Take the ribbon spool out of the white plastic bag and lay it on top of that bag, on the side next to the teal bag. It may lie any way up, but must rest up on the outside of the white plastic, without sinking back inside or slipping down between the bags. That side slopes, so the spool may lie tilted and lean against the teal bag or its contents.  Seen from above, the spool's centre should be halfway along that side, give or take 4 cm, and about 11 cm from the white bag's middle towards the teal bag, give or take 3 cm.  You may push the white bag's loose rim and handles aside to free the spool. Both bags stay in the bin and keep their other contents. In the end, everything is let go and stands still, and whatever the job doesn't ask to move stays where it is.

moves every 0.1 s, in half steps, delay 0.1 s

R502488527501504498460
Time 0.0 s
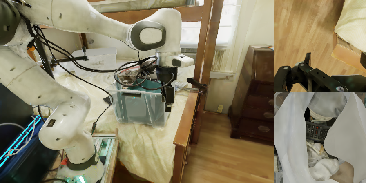C529 R524588371499599484501516599085e407502361

R502474554505508494460
R503462580507512494460
R502462570505510494460
R501458573505512494466
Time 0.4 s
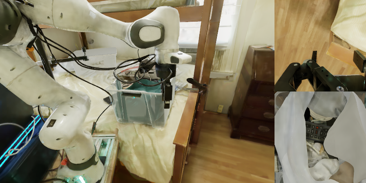C529 R524586377501599486503514599060e407502362

R500456575505514496474
R499452586507516496483
R498458570506512498491
R497458572506512500500
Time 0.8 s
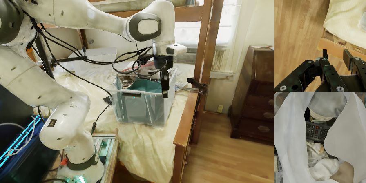C529 R525580388505599488509512599030e407502362

R498458576506514500500
R499454586508516500500
R501462571506512500500
R499462573506512500500
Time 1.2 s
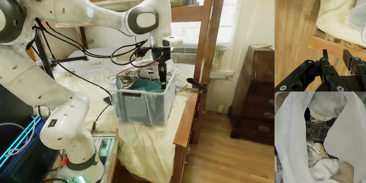C529 R525575398508599491515508599030e407502363

R500460577506514500500
R499456588508514500500
R499464571506512500500
R499464573506512500500
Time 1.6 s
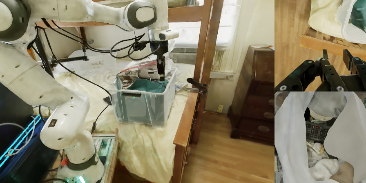C529 R526569411511599493520504598030e409502364

R499464580506514500500
R498460590508516500500
R497466574507512502500
R498468576507512502500
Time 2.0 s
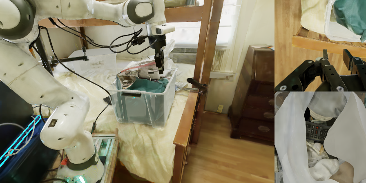C529 R526566420514599495525501597030e411501365

R499468580507514502500
R499466592508516500500
R500472575506512500500
R500472577506512500500
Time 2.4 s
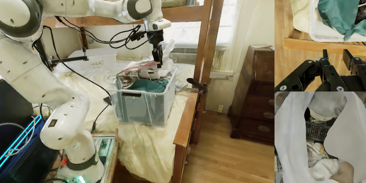C529 R525562431516599498531497595030e414501367

R503472579506514498500
R504470591508516498500
R507474571506512498500
R512476574505512496500
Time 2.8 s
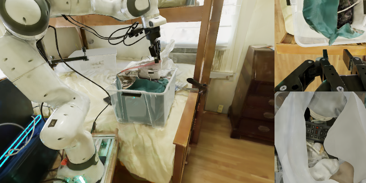C529 R524559443517598500536493593030e418500368

R515478577505512494500
R515478590505514494500
R512482574505512496500
R512482580505512496500
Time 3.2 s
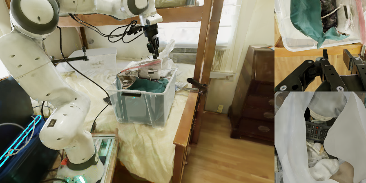C529 R523557454520598501540491591030e423500370

R513482584507512496500
R512482597508514493500
R511486578507510496500
R510488583507512496500
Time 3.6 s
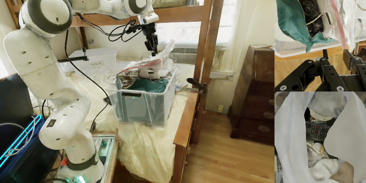C529 R522556466523597502545488589030e430499372

R511488586509512495500
R509490600509514495500
R508490581510510499500
R505494586511512501500
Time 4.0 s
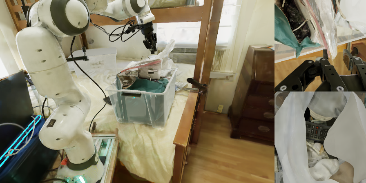C529 R522555479529596503549483586030e442500373

R506496588511512501500
R501498600510514499500
R496500578507512502500
R498506578507512502500
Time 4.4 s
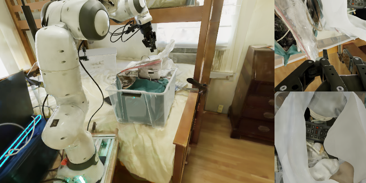C529 R522555489532594506552477582030e452503376

R505510580506514500500
R508512589506516498500
R504510568502514501500
R506520569501510504500
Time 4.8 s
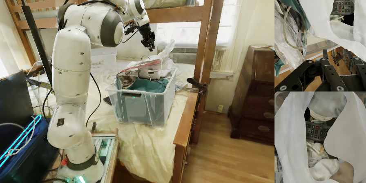C529 R522557501535593507555473579030e461508382

R513526571501506504500
R518532580499506504500
R522548579499504504500
R526560578499504504500
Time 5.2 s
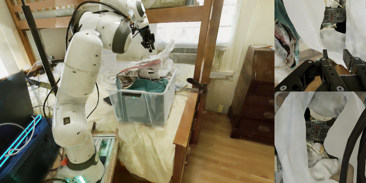C529 R523561511535593508556472578030e467514391

R528564571499504504500
R533570555497506505500
R536572543495506504500
R538572535493506504500
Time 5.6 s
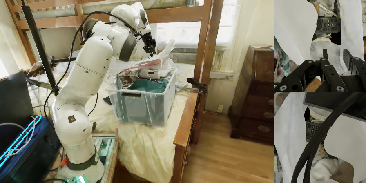C529 R526572521533594507557474578030e472524401

R539574519489504505500
R542576506487504506500
R545572497487502506500
R555566488489500505500
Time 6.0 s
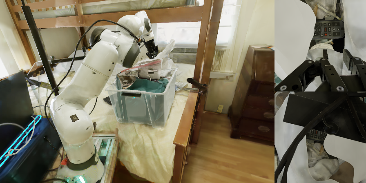C529 R531585524531595503559479578030e475532407

R563560481489500505500
R559548480490500503500
R563538481494498502500
R563530479
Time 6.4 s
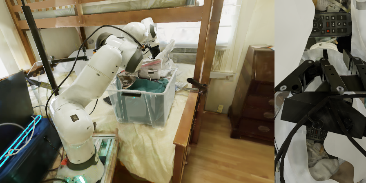C529 R539596521528596498560484578030e478538409

R561522482
R550512487
R546508492
R543508496
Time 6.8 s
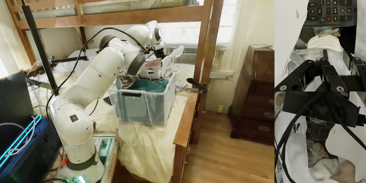C529 R546600518527596497560486578030e480540409

R541506496
R539506497
R537506497
R537504497
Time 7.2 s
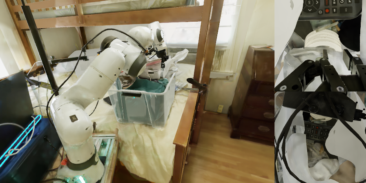C529 R549602517527596497560486578030e481542409

R535504498
R535504498
R531504499
R527502500
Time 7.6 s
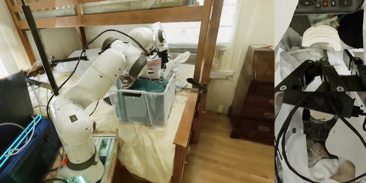C529 R552603516527596497560486578030e482543409

R521498502
R519496501
R517496501
R515496502
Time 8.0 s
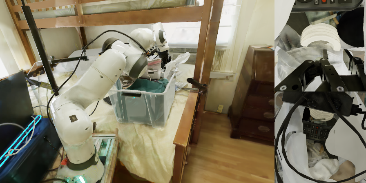C529 R553603516527596497560485579030e483543409

R513498502
R509500502
R505500503
hold
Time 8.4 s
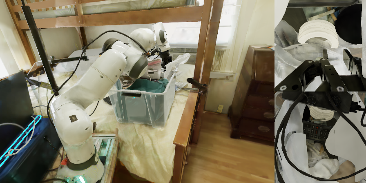C529 R555603516528596498559485579030e483544409

hold
hold
hold
hold
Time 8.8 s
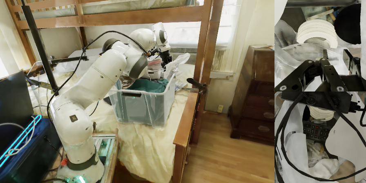C529 R555603516528596498559484579030e483544410

hold
hold
hold
R498512501
R497522503499500498500
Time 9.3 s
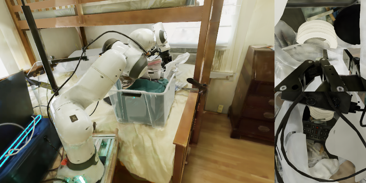C529 R555603516528596498559484579030e483544410

R497522503
R499526504
R499526502
R500526500
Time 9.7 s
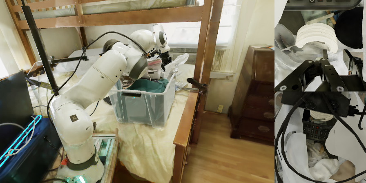C529 R555605517529596498558484580030e483545410

R500522500
R499522498
R499524498
R499528498
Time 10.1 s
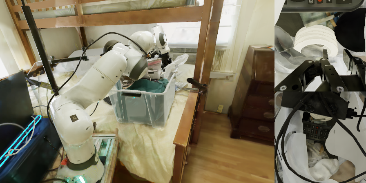C529 R555607517529596498558484580030e483546411

R499532498
R497530497500504500470
R497528497500504500470
R495526497500504500472
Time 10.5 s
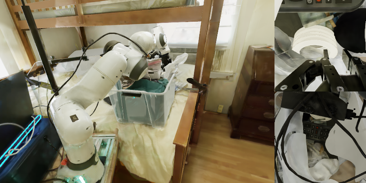C529 R556608518529596498558484580023e483546411

R495522497500504500481
R495520497500504500485
R497520497500502500485
R497520497500502500485
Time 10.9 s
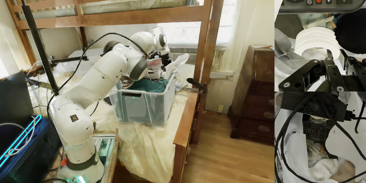C529 R555609518529596498559484579015e483547411

R497520497
R497520497
R497518497
R497518497
R497518497
R497518497
R497518497
R497518497
R497518497
R497518497
R497518497
R497518497
R497518497
R497518497
R497518497
R497518497
R497518497
R490500501
R481484506
R468462512502500499490
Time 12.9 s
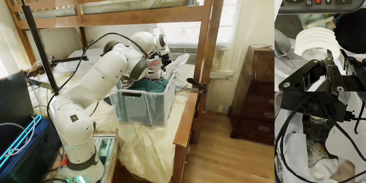C529 R555609518530595498559484579015e483546411

R455440518503500497490
R437416525507502496490
R425396527509502495490
R415380524509502495490
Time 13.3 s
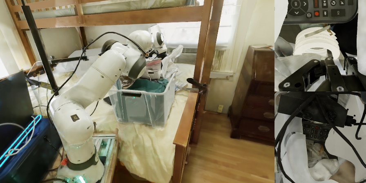C529 R551604522531595500558481579015e480544412

R408374520511502495490
R407366511513512496490
R411362502516522497490
R419362489518530497490
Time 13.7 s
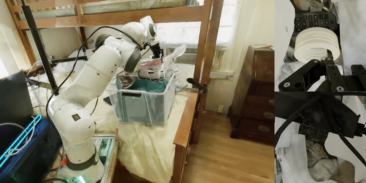C529 R540588528535593507559472576015e475537411

R426366476518534499490
R428376457515536500490
R430384440513536502490
R445420443505526503490
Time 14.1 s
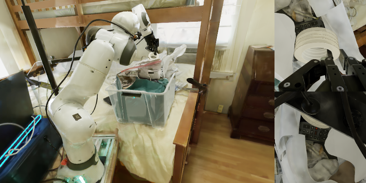C529 R531570529538591512569463562015e470529408

R462452449501516502490
R477480459497508503490
R484494467497506503490
R488496472497504503490
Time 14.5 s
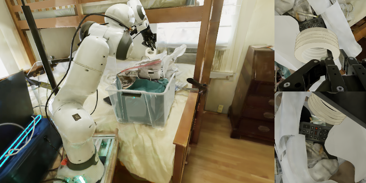C529 R527562526540591512573461556015e467523404

R484492476
R485486479
R487486485
R491490490
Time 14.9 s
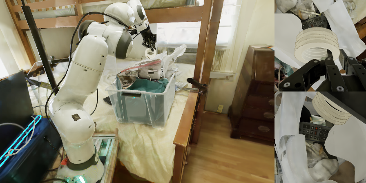C529 R526562524539591511574462555015e467522403

R494498495
hold
R501506504
R503504503
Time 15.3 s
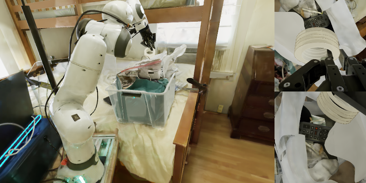C529 R525561522539591510574462555015e466520401

R504502505
R502500506
R502500506
R502500506
R502500506
R502500506
R489494478506512500490
R479488452511524501490
R476486442512526498490
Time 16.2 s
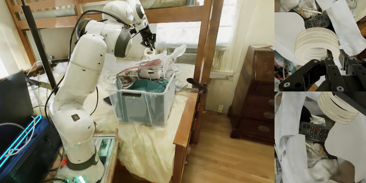C529 R524561521538592510577462552015e465519400

R472482421513532496490
R465484406517538493490
R473492418512530492490
R475514416510530491490
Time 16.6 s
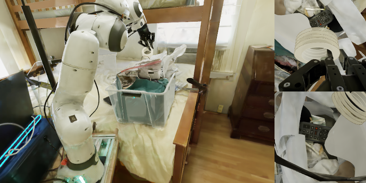C529 R520559514538592510584461537015e462513393

R477536417512532492490
R484560432510526493490
R491570444508520493490
R497568455507514494490
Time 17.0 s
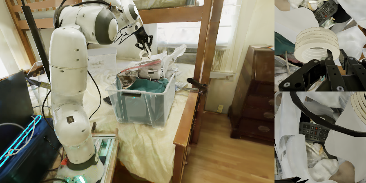C529 R516563506540591509588459523015e455506385

R501548468505508494490
R505536475505506494490
R507526481505504494490
R507522483505504494490
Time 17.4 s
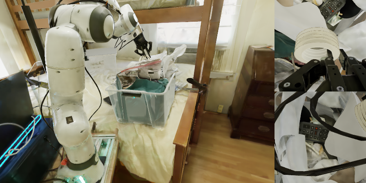C529 R515572503541591508589458519015e453505383

R508520485505502494490
R509518487505502494490
R509516489504502493490
R509516489504502493490e475492493
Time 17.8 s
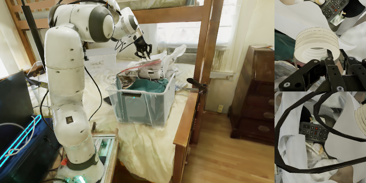C529 R515576502541591508589459517015e453505382

R509514489504502493490e475492495
R505510490504502493490
R502502491505500494490
R502496491505500494490
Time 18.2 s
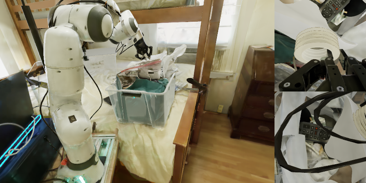C529 R515579502542590508589457516015e452505383

R503494491
R502494491
R502496493
R500496494
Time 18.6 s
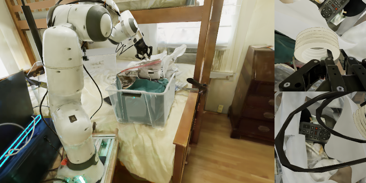C529 R516579502543590508589456516015e451504383

R500498494
R499498496
hold
hold
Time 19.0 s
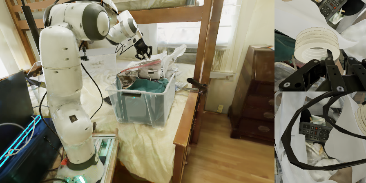C529 R516578501544589509588455516015e449504381

hold
hold
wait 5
R501502504499500502519
R501502504499500502519
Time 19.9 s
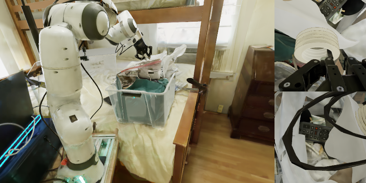C529 R516578501544589509588455516015e449504381

R501502504499500502519
R503502503498500501512
hold
hold
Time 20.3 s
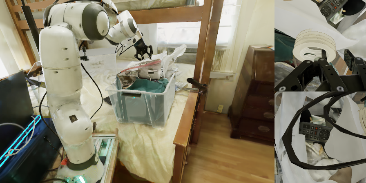C529 R515578501544589509588455515034e449504381

hold
hold
hold
R499498496
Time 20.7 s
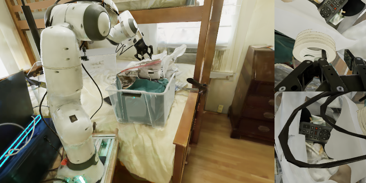C529 R516578501543590509588456515034e450504382

R499498496
hold
R493482492
R488464487
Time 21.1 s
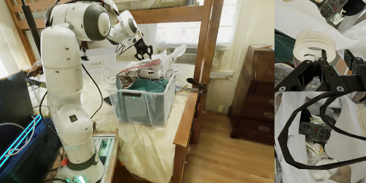C529 R516578501543590509588456515034e450504382

R480444483
R474426476
R474404476501500502540
R479390477501500502540
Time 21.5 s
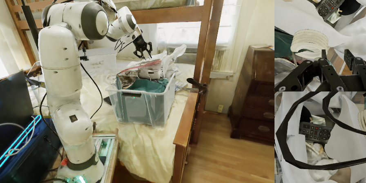C529 R514571500544589508588455516035e448503381

R484376482502500501540
R488370487502500501540
R489408491501500502532
R490450495501498504523
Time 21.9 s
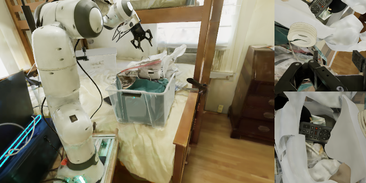C529 R513551498545589509587454515069e445502379

R491486498499498504515
R491504498499498504507
R494506500
R492506502
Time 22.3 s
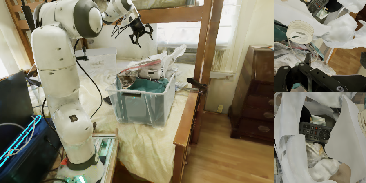C529 R513548498545589509587454516085e444502378

R494504502
R496502501
hold
hold
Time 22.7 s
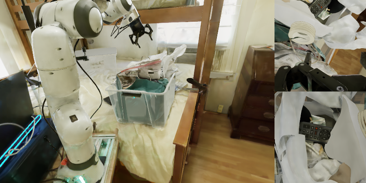C529 R512549498544590509588455516085e445502378

hold
hold
hold
hold
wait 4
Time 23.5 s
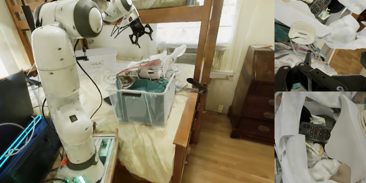C529 R512549498544590509588456516085e445502378

hold
hold
hold
hold
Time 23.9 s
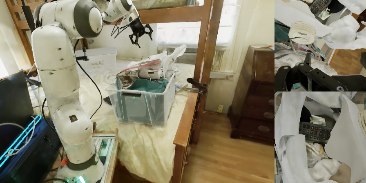C529 R512549498544590509588456516085e445502378

done
